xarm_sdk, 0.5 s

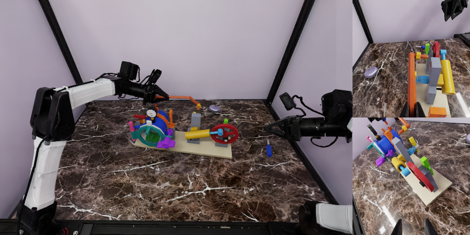R 261 -327 218, 45 76 -46, 67 -63 -38, 24. L 447 38 224, -5 -96 -27, -100 5 -1, 10. Camera -173 -25 634, 76 3 -65, 2 -100 -2
right.set_servo_cartesian([261.0, -326.6, 218.3, -140.4, -53.1, 13.3])
right.set_gripper_position(216)
left.set_servo_cartesian([446.8, 38.3, 224.2, -177.5, -74.5, -95.3])
left.set_gripper_position(85)

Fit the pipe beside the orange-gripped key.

right.set_servo_cartesian([261.1, -327.1, 217.6, -140.9, -52.8, 13.4])
right.set_gripper_position(214)
left.set_servo_cartesian([447.3, 38.6, 212.8, -177.9, -74.4, -94.5])
left.set_gripper_position(0)
